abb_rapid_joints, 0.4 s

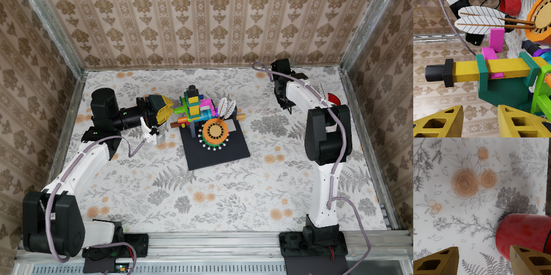R joints 6 125 99 -42 32 -7, 504 -319 81, 38 -49 -79, 4 -84 54, 41. L joints -10 75 49 11 57 104, 339 123 278, 41 -90 -15, -6 14 -99, 26. Camera -161 0 965, 50 2 -87, 0 -100 -2
T_ROB_R: MoveAbsJ [6.3,125.5,99.2,-42.1,32.2,-6.9], vmax, fine, tool0;
T_ROB_R: g_MoveTo 40.8;
T_ROB_L: MoveAbsJ [-9.7,75.2,49.0,10.7,57.4,104.1], vmax, fine, tool0;
T_ROB_L: g_MoveTo 26.2;

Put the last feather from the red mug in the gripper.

T_ROB_R: MoveAbsJ [8.3,129.3,106.9,-47.5,52.2,12.3], vmax, fine, tool0;
T_ROB_R: g_MoveTo 41.7;
T_ROB_L: g_MoveTo 26.1;
